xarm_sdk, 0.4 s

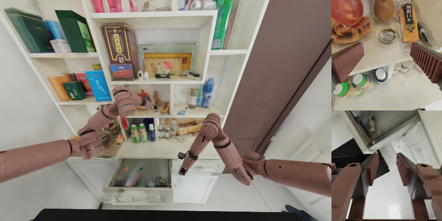R 347 -82 82, 12 21 -97, 87 -49 0, 30. L 643 109 315, 76 -21 -61, -26 -96 0, 71. Base. Camera 49 -1 623, 88 2 -48, 1 -100 -1
right.set_servo_cartesian([346.8, -82.1, 82.4, 180.0, -13.7, 60.5])
right.set_gripper_position(313)
left.set_servo_cartesian([642.7, 109.3, 314.7, 179.8, -52.2, -15.2])
left.set_gripper_position(737)
base.move(0.0, 0.0, 0.0)

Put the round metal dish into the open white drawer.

right.set_servo_cartesian([346.7, -82.3, 82.4, 180.0, -13.7, 60.6])
right.set_gripper_position(328)
left.set_servo_cartesian([664.4, 104.2, 317.6, 179.7, -52.7, -14.8])
left.set_gripper_position(753)
